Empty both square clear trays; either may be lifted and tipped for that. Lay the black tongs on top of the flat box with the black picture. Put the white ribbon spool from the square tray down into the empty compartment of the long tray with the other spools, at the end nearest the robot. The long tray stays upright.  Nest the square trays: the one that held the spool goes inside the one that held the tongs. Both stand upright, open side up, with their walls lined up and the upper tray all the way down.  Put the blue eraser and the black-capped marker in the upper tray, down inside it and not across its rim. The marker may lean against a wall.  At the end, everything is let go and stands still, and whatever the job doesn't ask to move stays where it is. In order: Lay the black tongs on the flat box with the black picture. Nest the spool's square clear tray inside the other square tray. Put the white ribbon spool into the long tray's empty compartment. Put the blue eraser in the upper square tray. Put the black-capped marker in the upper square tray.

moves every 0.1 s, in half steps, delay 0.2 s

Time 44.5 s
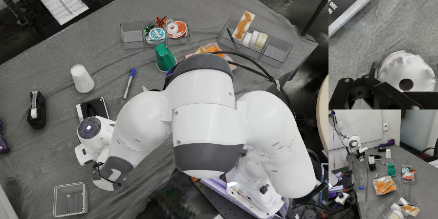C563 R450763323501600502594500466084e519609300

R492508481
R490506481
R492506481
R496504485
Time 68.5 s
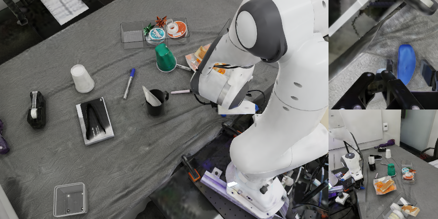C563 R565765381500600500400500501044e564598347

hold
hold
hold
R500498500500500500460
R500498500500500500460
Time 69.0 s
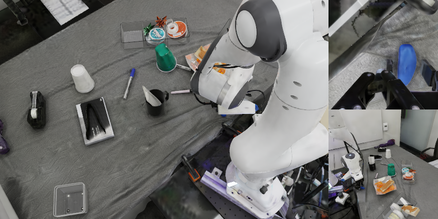C563 R565765381500600500400500501043e564599347

R500498500500500500460
R500498500500500500467
R500498498500500500474
R500498498500500500474
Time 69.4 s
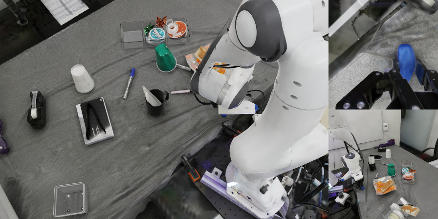C563 R565765381500600500400500501026e564599347

R500498498500500500474
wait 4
R498454498
R496410498
R467386488500486502490e593420327
R429368470499474506490e646420305
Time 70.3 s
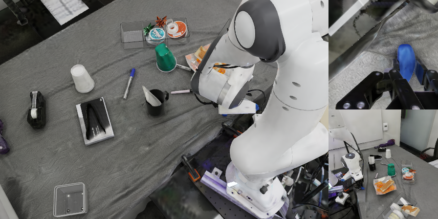C563 R568763383503600501400503499026e564597343

R427384454497478508490e652430326
R408394436495466506490e652442340
R396406424495456506490e642456357
R406426425496460504490e623470387
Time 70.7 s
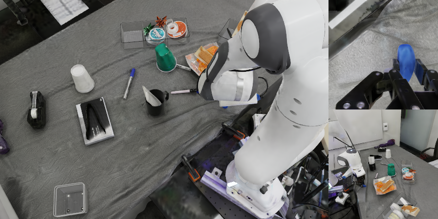C563 R562753385502600502401502489026e569591330

R399438429498458504490e605482409
R402448441498458504490
R430464458498468504490
R435468467498466500490
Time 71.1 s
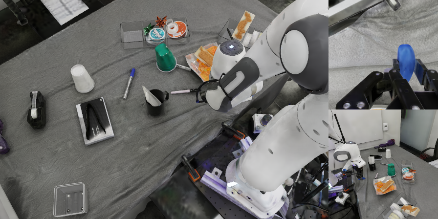C563 R548745378500600501405501468026e579588320

R437468471498462498490
R450474476498466498490
R442470480500462498490
R437466483500458496490
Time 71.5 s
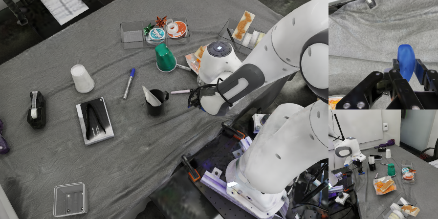C563 R536741372499600501413499451026e584587316

R449470488500464496490
R441466487500462496490
R433466485498458496490
R445470488498466496490
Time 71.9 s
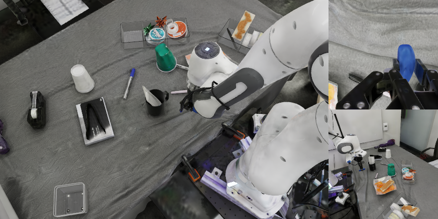C563 R527737370499600501424500435026e585587315

R437468485498462496490
R433468485498458496490
R445472488498466496490
R439470485498462496490
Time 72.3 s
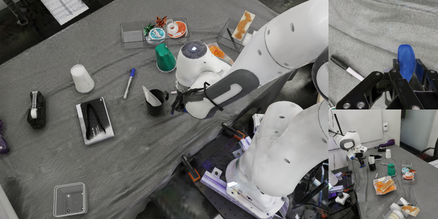C563 R517733367498600501438500422026e584587315

R433470483498458496490
R445474486498466496490
R440478477500464496490
R435482473500462496490
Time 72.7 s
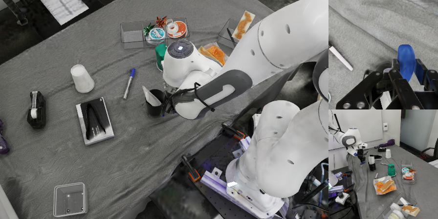C563 R508730364498600500452499412026e583587316

R441486471501466494490
R435492465501466494490
R434498461501464492490
R432502456501464492490
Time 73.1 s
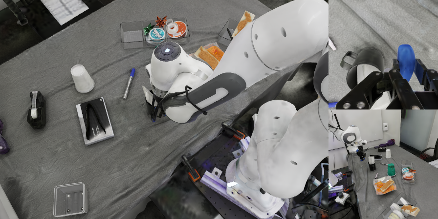C563 R497727357496600500470499405026e580587316

R431508452501464492490
R431510450501466492490
R431512448501468492490
R431514448503468492490
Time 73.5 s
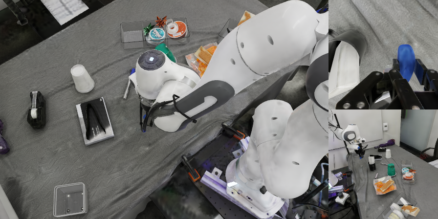C563 R487727348496600499487499401026e574587316

R429516446503468492490
R429516446503468492490
R427516446503468494490
R425516446503466494490
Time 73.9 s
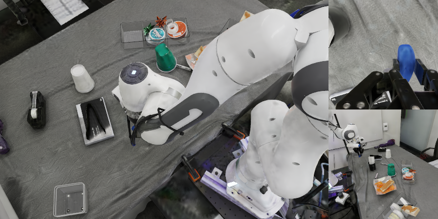C563 R477727338497600499503499400026e566588314

R425518446503468494490
R425518446503468494490
R424518443503468494490
R426518444503468494490
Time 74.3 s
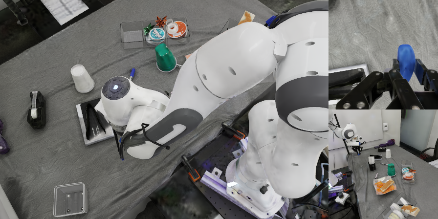C563 R468728329497600499517500401026e559588311

R426520442503468494490
R426520442501466492490
R426520442501468492490
R424520441501468492490
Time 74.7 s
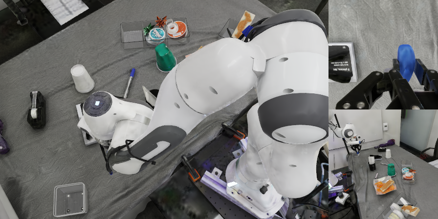C563 R456729318497600500535501406026e550591306

R422520439501468494490
R422522439501468494490
R422522439501468494490
R422522437503468494490e427538486
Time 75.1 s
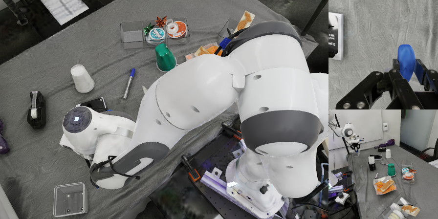C563 R446730308497600499550501413026e542594303

R424522439503468494490e429540488
R424524439503468494490
R423524449503466494490
R426522456503468494490
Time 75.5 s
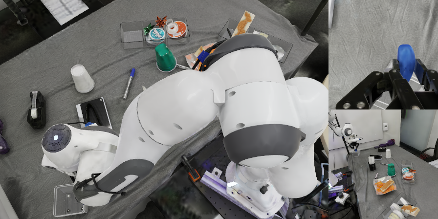C563 R436731296497600498563501422026e534598300

R441522473505476494490
R448520478505480494490
R456520483505482494490
R462518484505482494490
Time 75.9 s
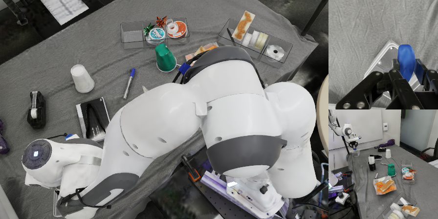C563 R428732289497600498571501430026e529602298

R465516486505484494490
R469516491505486494490
R474514495505488494490
R476514497505490494490
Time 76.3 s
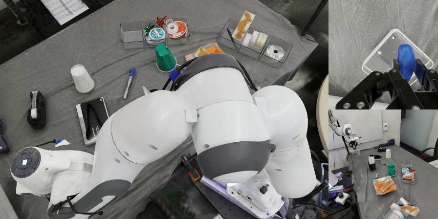C563 R423733285497600498576501435026e525604297

R480514498505490494490
R480516498505490494490
R482516498505490494490
R486514502505492494490
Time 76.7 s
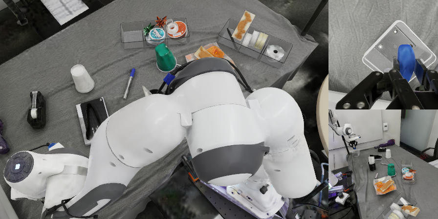C563 R421733283498600498578500438026e524606296

R489514505504494496490
R493514509504496496490
R495512510504498496490
R495512510504498496490
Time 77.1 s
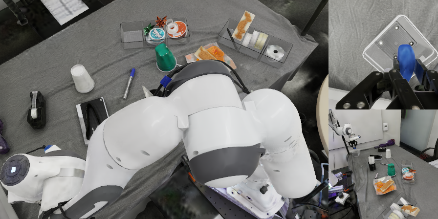C563 R420733283498600498579500439026e523607296

R495512510504498496490
R495512510
R497508508
R498504504
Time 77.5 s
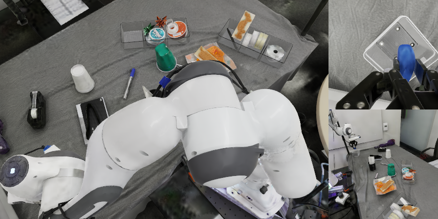C563 R420734284499600500580501440026e522608296

hold
hold
R502498498
hold
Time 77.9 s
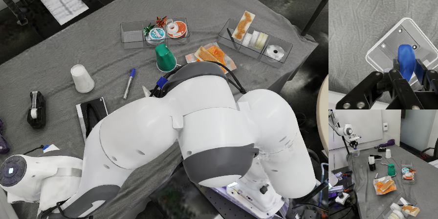C563 R419735284500600500580500440026e521609296

hold
hold
hold
hold
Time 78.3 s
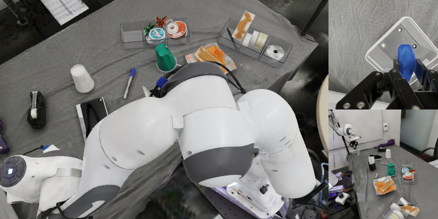C563 R419735284500600500580500440026e521609296

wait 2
R504528498
R504554498
R502564498
R498570498
R494566497
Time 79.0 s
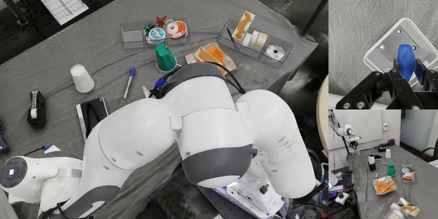C563 R420739284501600500580499440026e519610296

R492556495
R490546495
R490538495
R488530497
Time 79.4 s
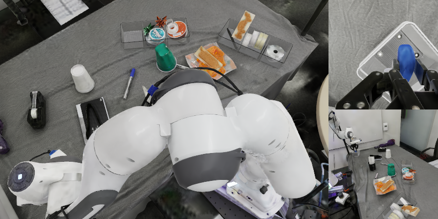C563 R421748284502600501580499440026e516614295

R488526497
R488524497
R486524496
R486526496
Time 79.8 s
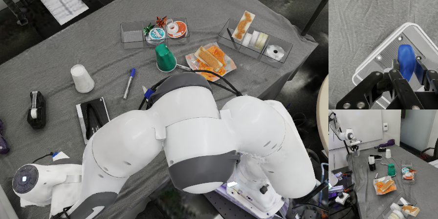C563 R421751284502600501580499440026e514615295

R486520496
R486514496
R484510496
R484506496
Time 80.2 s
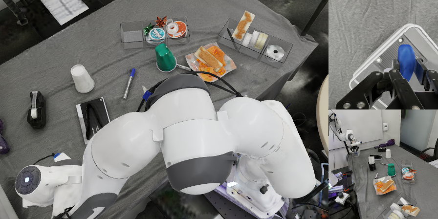C563 R422754284502600501580499440026e514616295

R484506496
R484506496
R488506497
R492506497
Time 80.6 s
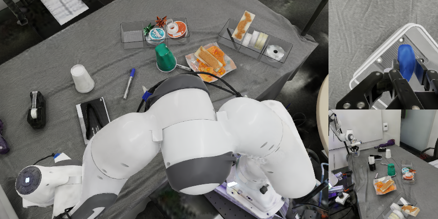C563 R421754284500600501580500440026e513617295

R494504497
hold
hold
hold
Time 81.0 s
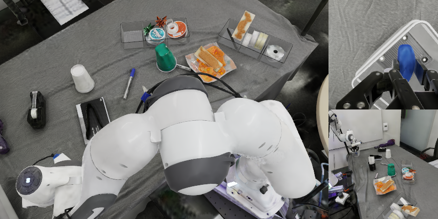C563 R419755284499600500580501440026e513617295

hold
hold
hold
hold
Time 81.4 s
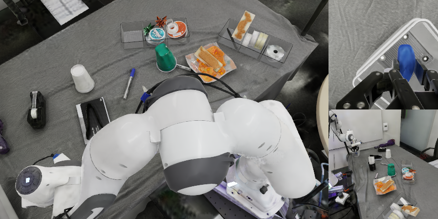C563 R419754283499600500580501439026e513618295

hold
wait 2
R504498500500500498514
R504498500500500498509
R504498500500500498509
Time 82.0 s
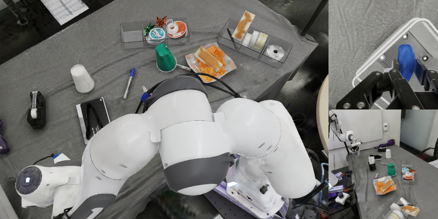C563 R419754283499600500580500439026e513618295

hold
hold
hold
hold
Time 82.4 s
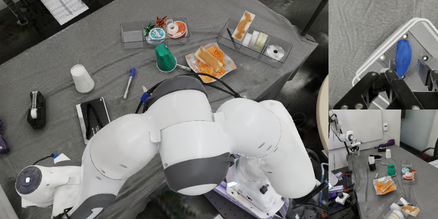C563 R419755283499600500579500439035e513618295

hold
hold
hold
hold
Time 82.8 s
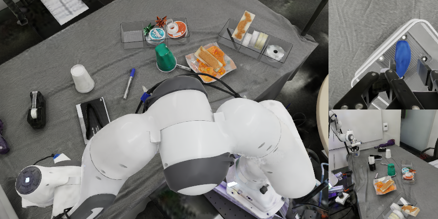C563 R420755283500600500579500439035e513618295

hold
R500456500
R500412500
R505372507
R513348513
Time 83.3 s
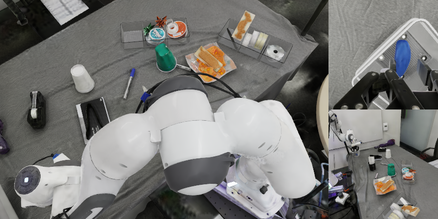C563 R419752283501600500579499439035e515615295

R529344529
R542352543
R556364554
R564374561
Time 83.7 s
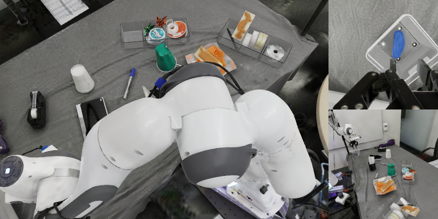C563 R420726285500600499579499438035e524606298

R553416550
R540454535
R528490521
R521510512
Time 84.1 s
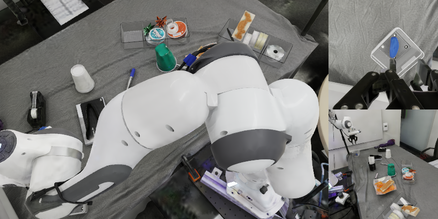C563 R425711291500600498578499438035e533599300

R515514512
R509510511
R505506511504496504500
R499500510504498504500
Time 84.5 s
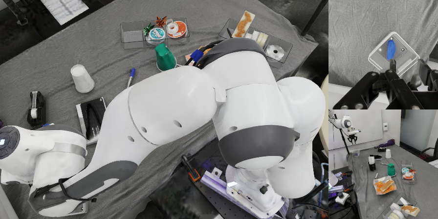C563 R427713291502600499579498439035e535598301

R499498508
R500496504
R500496502
hold
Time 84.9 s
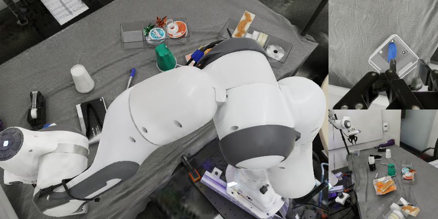C563 R427713292500600500580500439035e535598301

hold
hold
hold
R502502522500504498500e500500504
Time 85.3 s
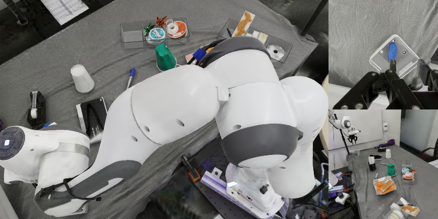C563 R427713292500600500580500439035e536597301

R512504590504514496500e504498521
R538508685511530491500e512492542
R580512782516546486500e523488565
R573506729511540487500e522488555
R620504763510550483500e535484562
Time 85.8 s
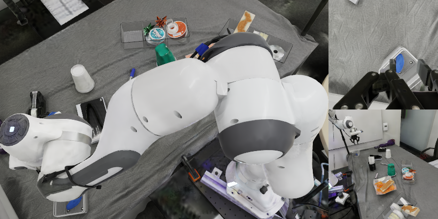C563 R430714313502600505573502432035e537597305

R672502780510558479500e549482564
R644500707508546483500e543484547
R694500729508554479500e555482552
R735500721509560477500e563482549
